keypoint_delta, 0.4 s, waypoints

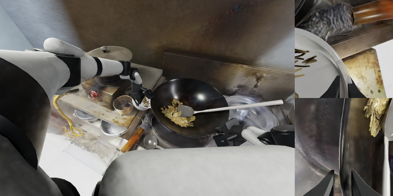R 336 515 255, -22 84 50, -34 -55 76, 17. L -69 498 419, -1 94 -34, -65 -27 -72, 7. Base. Camera 678, -2 73 68, 100 3 0

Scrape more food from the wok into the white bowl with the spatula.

R498499500506510487494491513 L500500500504501504495498494 B500500500
